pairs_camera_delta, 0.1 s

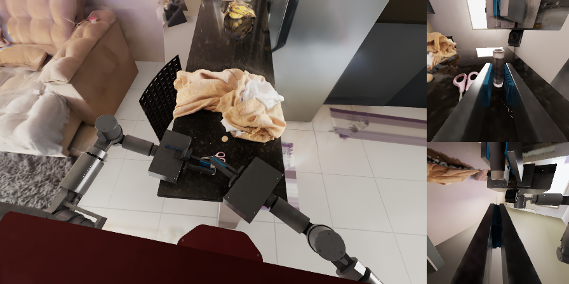R 6 53 559, -78 -54 33, -63 67 -39, 0. L -11 80 620, 95 31 5, -25 83 -50, 15. Base. Head 10 59. Camera 600, 0 -52 -85

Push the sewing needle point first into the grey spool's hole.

R: position x=-1 y=+1 z=+0 rotation rx=-0.1 ry=-0.1 rz=+0.0 grip=-1 | L: position x=+0 y=+0 z=+0 rotation rx=+0.1 ry=-0.1 rz=+0.1 grip=-6 | base forward=+0 left=+0 turn_left=+0.0
